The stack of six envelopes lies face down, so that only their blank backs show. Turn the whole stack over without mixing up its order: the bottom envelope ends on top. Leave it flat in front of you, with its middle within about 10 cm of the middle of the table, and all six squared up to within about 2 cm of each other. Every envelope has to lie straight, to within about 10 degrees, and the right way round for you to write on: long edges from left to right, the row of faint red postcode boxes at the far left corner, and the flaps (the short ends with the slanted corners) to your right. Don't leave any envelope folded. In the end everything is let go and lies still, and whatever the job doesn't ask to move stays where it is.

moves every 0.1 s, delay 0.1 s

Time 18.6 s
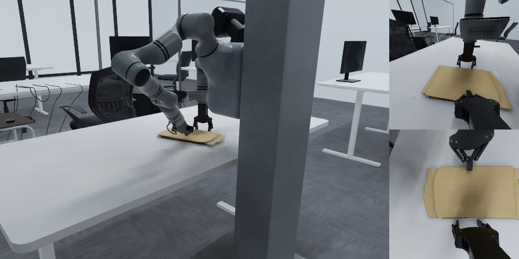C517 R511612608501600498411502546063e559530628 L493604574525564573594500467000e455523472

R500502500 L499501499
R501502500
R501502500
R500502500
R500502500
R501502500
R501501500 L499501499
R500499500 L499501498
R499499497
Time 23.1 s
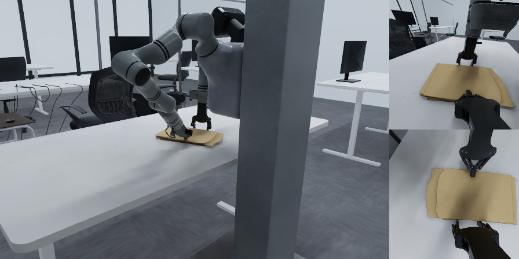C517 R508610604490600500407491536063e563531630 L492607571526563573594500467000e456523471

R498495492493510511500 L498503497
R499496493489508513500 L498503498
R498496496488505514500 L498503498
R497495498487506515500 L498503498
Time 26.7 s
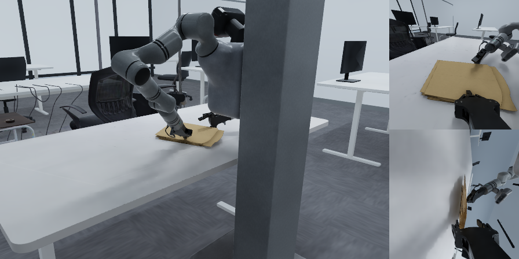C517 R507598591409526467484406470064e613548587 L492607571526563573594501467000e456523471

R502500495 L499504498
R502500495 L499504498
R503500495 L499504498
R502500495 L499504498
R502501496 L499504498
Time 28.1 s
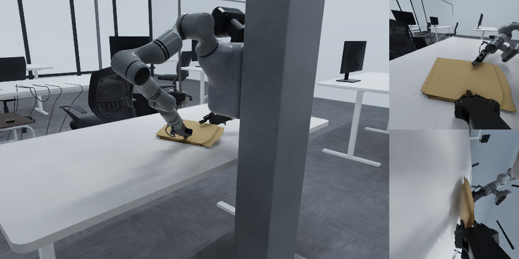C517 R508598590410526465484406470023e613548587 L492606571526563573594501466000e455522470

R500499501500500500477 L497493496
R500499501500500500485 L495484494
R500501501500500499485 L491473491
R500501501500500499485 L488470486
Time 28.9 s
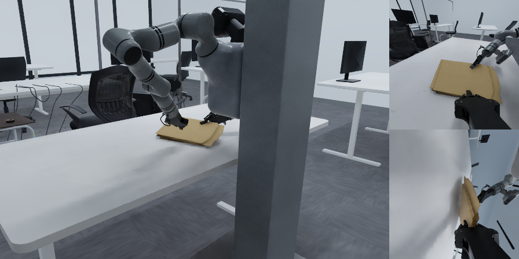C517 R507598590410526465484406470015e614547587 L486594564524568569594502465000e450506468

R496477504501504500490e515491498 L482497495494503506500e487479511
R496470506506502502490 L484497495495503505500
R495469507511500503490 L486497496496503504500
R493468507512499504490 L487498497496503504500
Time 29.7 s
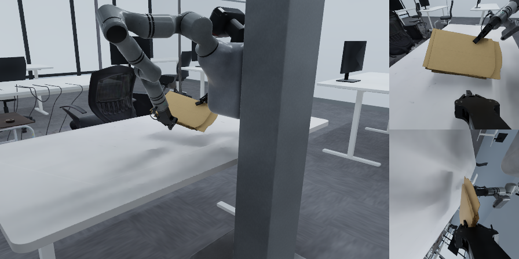C517 R501573595407526473492416447015e621542589 L474593560520580556590507458000e442492477

R496486505507500501490e499501500 L493497501499501502500e499494503
R495484505506500502490 L495498500499501501500
R495483506506500502490 L494498501499501501500
R496488505505500501490 L495498501499501501500
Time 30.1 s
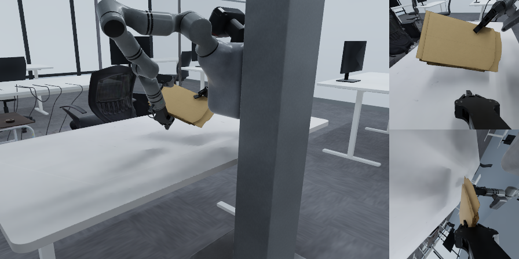C517 R500566596407527475493420440015e622542590 L472593559519582554589508456000e440488480

R497490504505500501490 L496497501499501501500
R498492504504500501490 L497498501
R498492503503500501490 L498498502500501501500e500499500
R498493503502500501490 L498498501
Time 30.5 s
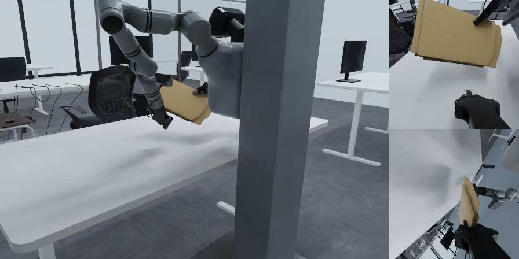C517 R498563597407527476495423436015e622541592 L470593559518583552588509454000e440486482

R498493503503500501490 L499499500499500500500
R498493504503500501490 L498499500
R498495503 L499498502
R499498502 L500498502
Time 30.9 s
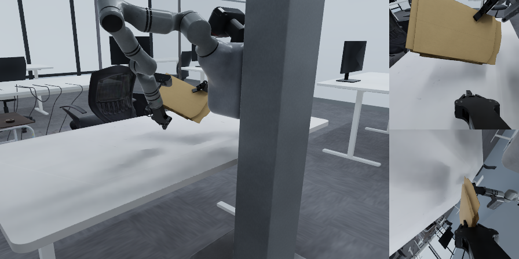C517 R498561598407526476496425433015e622541593 L470593559518584551589509454000e439485482

L501498502
L501498502
hold
hold
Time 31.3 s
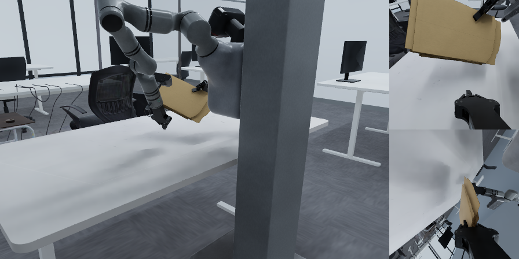C517 R498560598407526476496426433015e622541593 L470592559518584552588509454000e439483484

R500500501519495504490 L492499498497501502540
R500500501537490509490 L484499496494503504540
R500500500542488510490 L479498497494504506540
R500500500541489511490 L479497499495505506535e499479521
R500499500541489511490 L479497498494505505523
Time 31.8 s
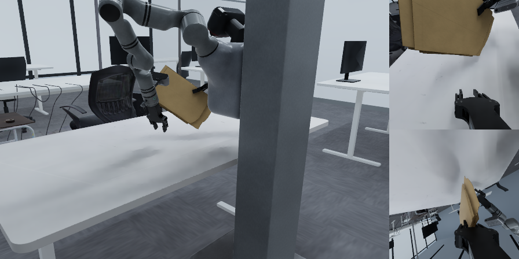C517 R498560598407527476519480404015e621542593 L463592556515589543584511448053e438477491

R500500500540489510490 L479497498493502504511
R500500500542488510490 L480499497493501503500
R500500500541488510490 L481500496493503504500
R499499500541488511490e495505492 L481500497493502503500e498506499
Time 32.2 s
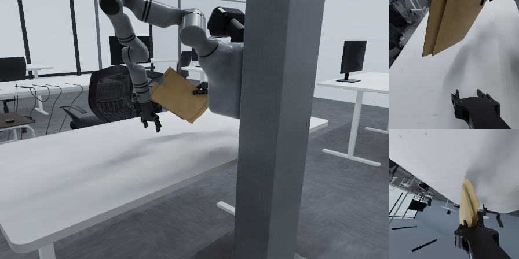C517 R498560598407527477534544417015e621543591 L454592555511594533581510443063e438473495

R499499500541488511490e494505491 L481500499493504504500e497511498
R497515499528496507490 L484503496492502502500
R496531498516503504490 L487503498493503502500
R496529497509504502490 L490501502496503502500
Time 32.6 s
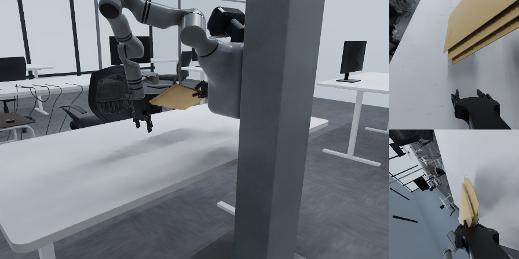C517 R497566598406527481533580450015e618544585 L446592554508597523578508438063e437476497

R495527498509504502490 L490502504496504502500e496514503
R495532497513504502490 L488503505495503502500e495518506
R496528497509504502490 L492505502495502501500
R495527498509504502490e494501486 L495505506494503502500
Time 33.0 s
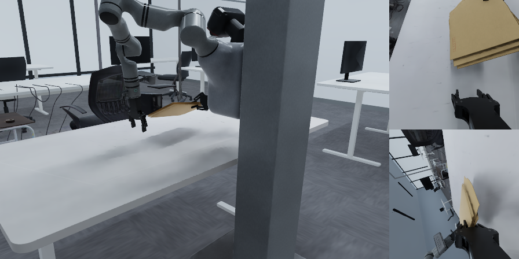C517 R495578597404527490529589464015e615546574 L441593556506598517575507434063e436480500

R495529497511504502490e493501488 L496504512495504502500
R497528497509503501490 L497505511496504502500e497515516
R496522499504505501490 L500506510495503502500e498517518
R496517498501507501490 L503507510494503501500
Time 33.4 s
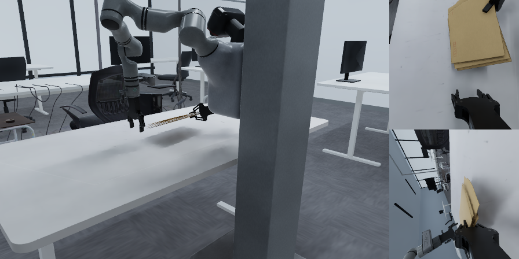C517 R494589596403526498526594477015e612546568 L439594560502600510572505431063e435484507

R497514498499507500490e495499490 L504505512495504501500
R498507498498504500490e503500503 L503503508498502501500
R500507500500502500490 L503503504498502501500
R500508499501502500490 L503503504497502501500
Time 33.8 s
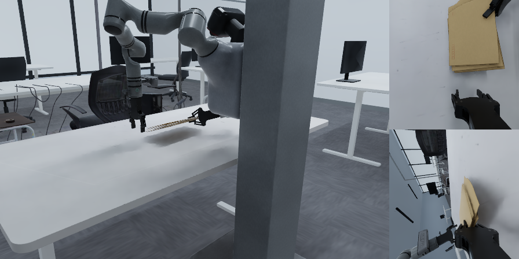C517 R493594596404526505524594477015e610546564 L440596563501600505570503428063e435487514

R499507499499503501490 L504503506497502500500
R499507500499503501490e499501500 L503503505e501510509
R498507500500503501490e500501502 L503503504498502501500e501510508
R499507498500503500490 L503504503497502501500
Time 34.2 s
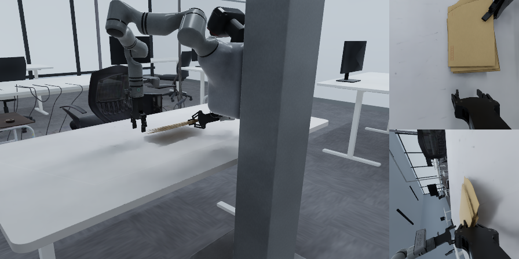C517 R493597596404525509522595477015e608546563 L441596566500600502568501427063e436489518

R499505498 L503503503
R499502498 L502501502
Re502501504
Re503500504
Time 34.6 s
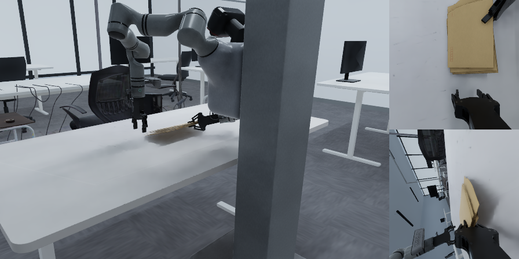C517 R493598596404525511522595476015e607546562 L441597567500600500568500426063e436490520

hold
hold
hold
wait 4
R499499500500500500540
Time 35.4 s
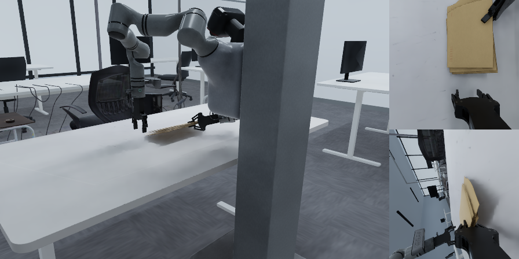C517 R493598596404525511522594475015e608546563 L441597567500600500567500426063e436490520

R500500500500500500540
R500500501500500500540
R500500501500500500523
R501501501500500500510
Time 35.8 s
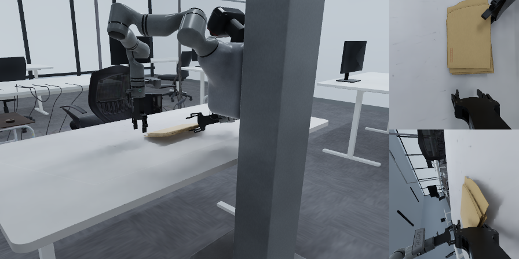C517 R492598595404525510522594475061e608546563 L441597567500600500567500426063e436490520

hold
hold
hold
hold
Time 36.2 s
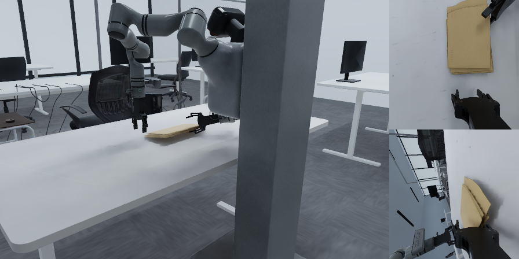C517 R493598596404525510522594475063e609547565 L441597567500600500567500426063e436490520

R499504502494500494500
R497508503488500489500
R498508503489499487500
R500509503489498486500
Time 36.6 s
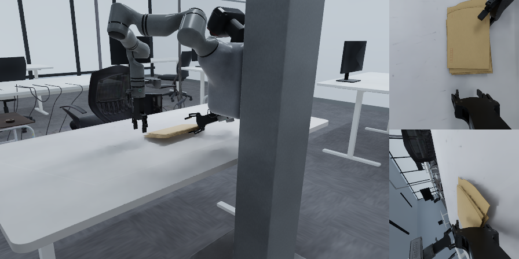C517 R491601595408538506532584457063e613546579 L441597567500600500567500426063e436490520

R505504502498497492500
R509502503504498497500
R510501490
R511500486
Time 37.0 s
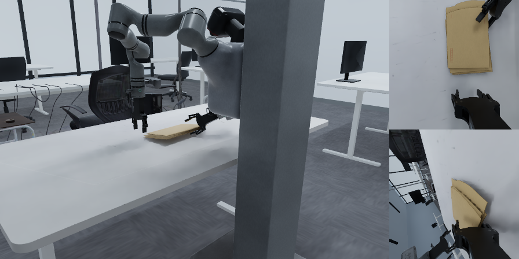C517 R494602595411545503539581457063e616544600 L441597567500600500567500426063e436490520

R512499486
R513498487
R516492491
R518488495e518487496
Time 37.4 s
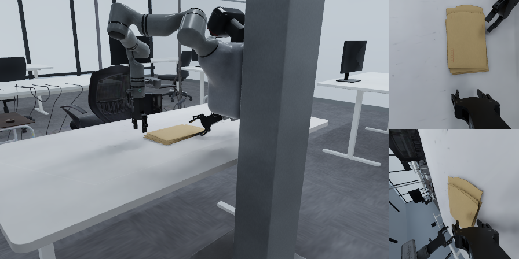C517 R499600590410544503539581457063e619541598 L441597567500600500567500426063e436490520

R514492503497502493500e494484561
R508497511496502485500
R506500523497502482500
R505498524496502483500e465481554
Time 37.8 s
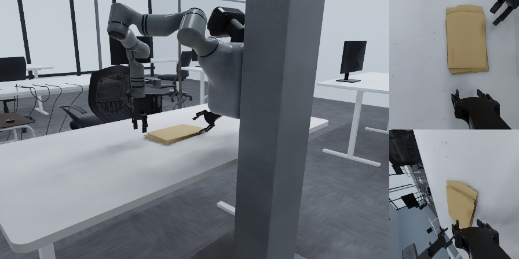C517 R503598594419559503550571451063e614535617 L441597567500600500567500426063e436490520

R505498523495503483500e466478544 L502500502
R505498523495504484500 L504500504
R505498523497503484500 L505500505
R505498525497503484500 L504500505
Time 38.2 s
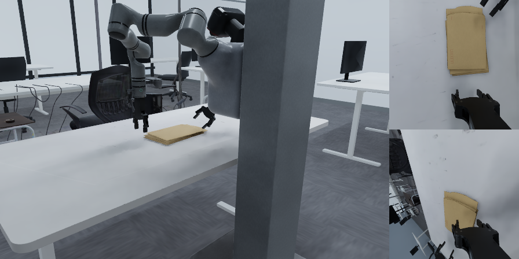C517 R506598604436577502562553443063e599524635 L443597568500600500567500426063e436490521

R504498524497503484500 L504500504
R505499526498504483500 L504500504
R504500526498505483500 L504500504
R503500526498505484500 L505500505
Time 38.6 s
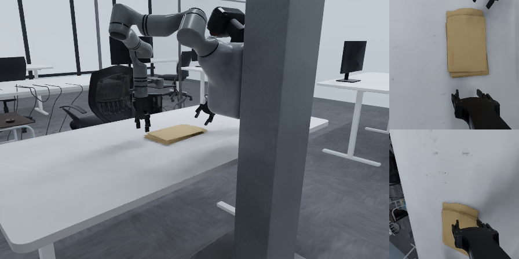C517 R509598613457590501570534437063e583509645 L445597569500600500567500426063e437491523

R504500525498505484500 L503500503
R504500524498506484500
R501500514499504491500
R501500511499503492500
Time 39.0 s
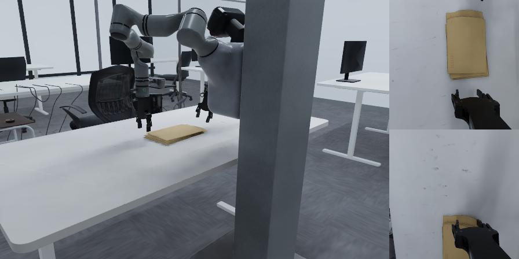C517 R510598623475597502570519431063e572499646 L445597570500600500567500426063e437491524

R504503512498503490500
R502502513499504490500
R501501505499502494500
R500501503499501496500
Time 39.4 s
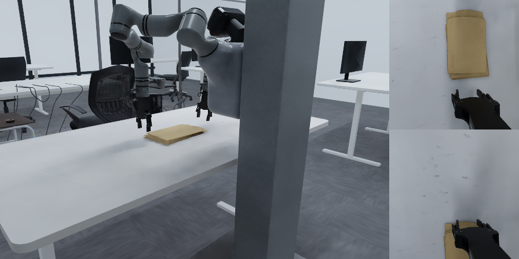C517 R511599627488599501569509429063e567497645 L445597570500600500567500426063e437491524

R502502506500502495500
R502502506500502494500
R502502504499501495500
R502501505499501495500
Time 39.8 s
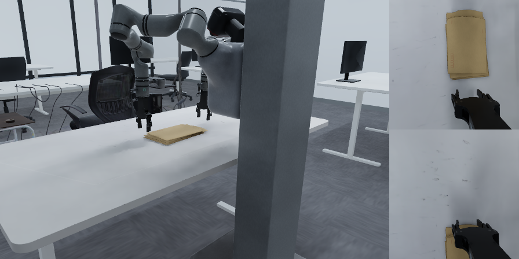C517 R512600630495600501568504427063e563497644 L445597570500600500567500426063e437491524

R502501505500502495500
R500501503500501496500
hold
hold
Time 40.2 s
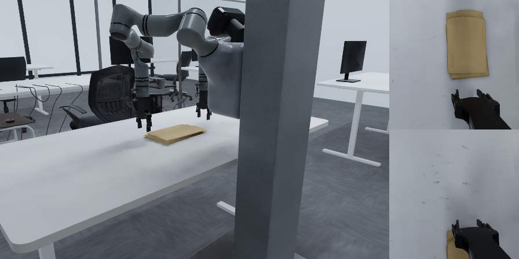C517 R512600632500600501567500426063e560497643 L445597570500600500567500426063e437491524

R501501498
hold
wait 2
R499506496500500500462 L505508499
R498512493500500500462 L510516498
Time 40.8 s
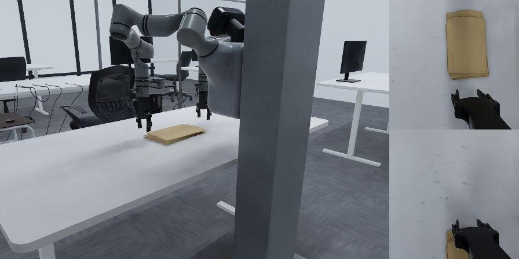C517 R512601632500600501567500426052e559499643 L445598570499600500568501426063e437492524

R498519493499500500474 L512527498
R499523495500500500492 L508533499
R500517497 L505525499e503525500
R500511497 L504514501e502519498
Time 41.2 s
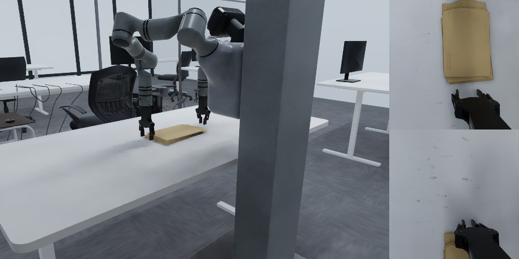C517 R511608629500600500567500426026e558503641 L449608570499600500567500426063e438498526

R500509500 L503510501
R500508499 L503508500
R499505499 L503505501
R496503497 L504503503
